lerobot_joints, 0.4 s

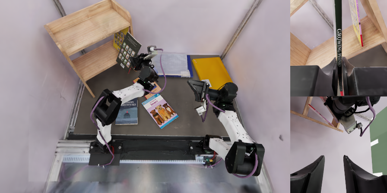R joints -6 58 32 29 -80 -114, 278 -171 305, 26 97 1, -43 10 90, 31. L joints -43 110 79 62 -74 63, 440 138 321, 82 55 14, 53 -66 -54, 5. Camera -153 45 938, 48 2 -88, 1 -100 -2
{"right_j1.pos": -5.6, "right_j2.pos": 58.1, "right_j3.pos": 32.1, "right_j4.pos": 29.1, "right_j5.pos": -80.4, "right_j6.pos": -114.2, "right_grip.pos": 35, "left_j1.pos": -42.7, "left_j2.pos": 109.9, "left_j3.pos": 79.2, "left_j4.pos": 62.4, "left_j5.pos": -74.1, "left_j6.pos": 63.2, "left_grip.pos": 6}

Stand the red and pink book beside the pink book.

{"right_j1.pos": -5.5, "right_j2.pos": 57.9, "right_j3.pos": 32.4, "right_j4.pos": 28.9, "right_j5.pos": -80.2, "right_j6.pos": -114.4, "right_grip.pos": 36, "left_j1.pos": -43.0, "left_j2.pos": 110.3, "left_j3.pos": 79.2, "left_j4.pos": 63.6, "left_j5.pos": -73.6, "left_j6.pos": 64.9, "left_grip.pos": 0}
